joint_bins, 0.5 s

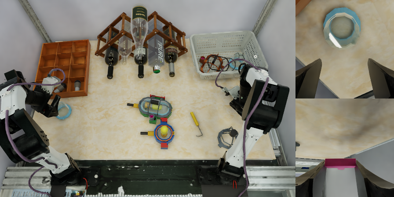R joints -17 112 75 -66 18 -47, 240 -465 43, -30 -21 -93, 52 -85 3, 46. L joints 32 91 68 -57 23 63, 277 437 100, 34 -23 -91, -54 -84 1, 77. Camera -153 -37 957, 48 4 -87, 0 -100 -4

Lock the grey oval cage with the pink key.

128 133 124 136 128 129 0 128 128 128 128 128 128 226
